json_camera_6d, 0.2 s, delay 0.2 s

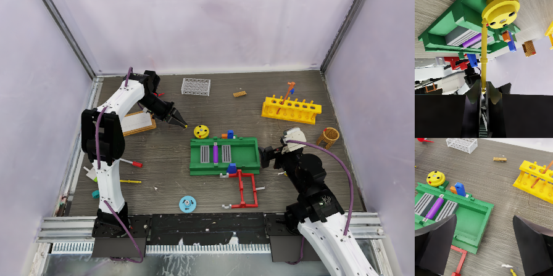R 216 23 841, -34 -71 62, 94 -32 14, 79. L -94 -53 962, 63 50 59, 53 -84 13, 6. Camera 950, -3 -50 -87
{"right": {"position": [0.216, 0.023, 0.841], "rotation": [-0.097, -0.629, -0.771, 0.937, -0.319, 0.143], "gripper": 0.079}, "left": {"position": [-0.094, -0.053, 0.962], "rotation": [-0.562, -0.230, 0.795, 0.531, -0.837, 0.133], "gripper": 0.006}}

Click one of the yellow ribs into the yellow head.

{"right": {"position": [0.216, 0.023, 0.841], "rotation": [-0.097, -0.629, -0.771, 0.937, -0.319, 0.143], "gripper": 0.079}, "left": {"position": [-0.064, -0.091, 0.964], "rotation": [-0.492, 0.226, 0.841, 0.291, -0.867, 0.403], "gripper": 0.000}}
